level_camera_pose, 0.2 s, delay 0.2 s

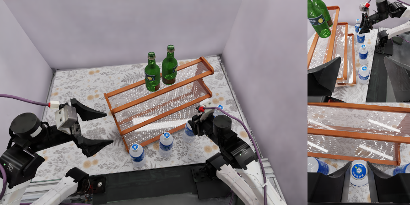R 152 737 383, -48 35 81, 86 -1 52, 29. L -160 532 255, 93 6 35, 36 -1 -93, 92. Camera 953, -2 84 54, 100 2 0
R538684346452535581586499552029 L460633314593506535536499407092

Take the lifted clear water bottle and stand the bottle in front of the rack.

R539689347456538581588500548000 L460633314593506536536499407092
